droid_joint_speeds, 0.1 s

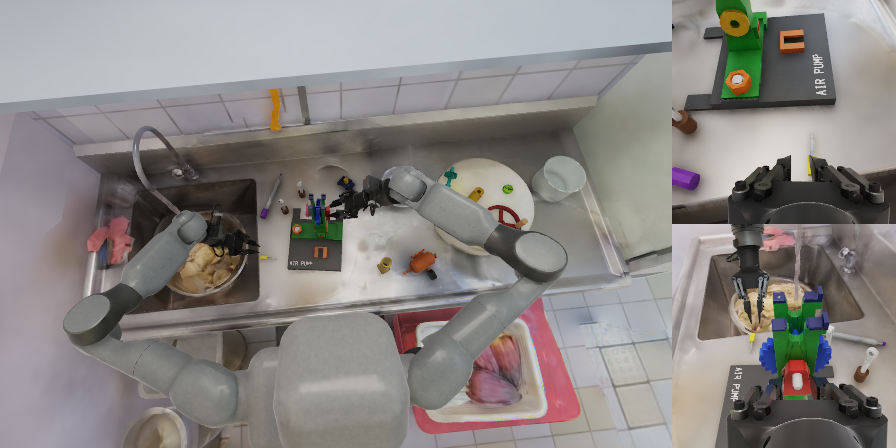R joints 44 35 -87 97 68 -20 -43, 497 -49 234, 9 71 -70, 99 -13 -1, 32. L joints -23 -28 79 -86 -31 -3 57, 442 228 69, -5 -56 -83, -99 15 -5, 22. Camera 75 -44 1285, 34 -2 -94, -10 -100 -2

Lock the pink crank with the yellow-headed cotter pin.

[0.00, 0.00, 0.00, 0.00, 0.00, 0.00, 0.00, 0.99, -0.03, 0.09, 0.11, -0.23, 0.33, 0.20, -0.16, 0.76]
